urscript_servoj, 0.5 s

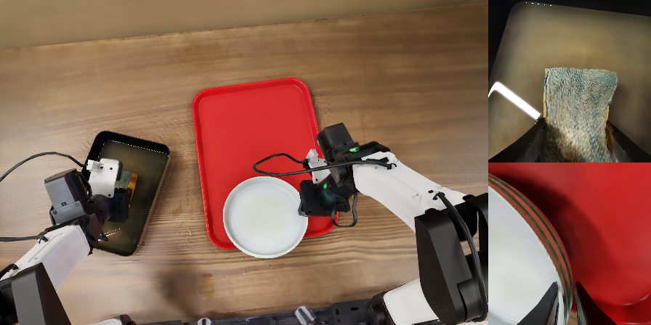R joints 12 97 48 -44 -23 13, 228 -128 37, -13 38 -92, -3 -93 -38, 15. L joints 14 91 29 3 15 23, 320 286 27, 56 -12 -82, -19 -98 1, 44. Camera 66 12 861, 33 -2 -94, -10 -99 -1
servoj([0.2172, 1.6888, 0.8424, -0.7684, -0.4053, 0.2286]) # right
rq_move(214) # right
servoj([0.2522, 1.5872, 0.5143, 0.0547, 0.2546, 0.4018]) # left
rq_move(135) # left

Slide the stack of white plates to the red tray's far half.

rq_move(252) # right
servoj([0.2551, 1.6064, 0.5067, 0.0684, 0.2415, 0.4027]) # left
rq_move(56) # left
